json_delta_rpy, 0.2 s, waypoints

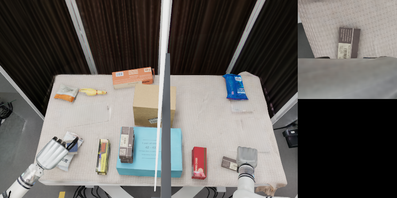R 290 -367 63, 5 17 -98, 98 -21 1, 67, tips -21 80 131, -34 135 145, -31 76 88, -43 78 70, -59 76 60. L 300 362 207, 56 -34 -76, 43 -66 61, 88, tips 2 72 139, 15 145 149, 19 75 87, 34 77 76, 49 78 63. Camera -33 17 1200, 49 2 -87, 3 -100 -1

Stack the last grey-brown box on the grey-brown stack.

{"right": {"position": {"x": 1.1, "y": -0.1, "z": -7.9}, "rotation": {"roll": 0.0, "pitch": 0.0, "yaw": -2.0}, "grip": 0.69, "thumb": {"thumb_x": 0.1, "thumb_y": 0.3, "thumb_z": -0.3}, "index": {"index_x": 0.0, "index_y": -0.4, "index_z": 0.0}, "middle": {"middle_x": 0.0, "middle_y": 0.0, "middle_z": -0.1}}, "left": {"position": {"x": 0.0, "y": -0.1, "z": -0.1}, "grip": 0.86, "thumb": {"thumb_x": 0.0, "thumb_y": 0.2, "thumb_z": -0.1}, "index": {"index_x": 0.1, "index_y": -0.7, "index_z": 0.1}, "middle": {"middle_x": 0.0, "middle_y": 0.0, "middle_z": -0.1}}}
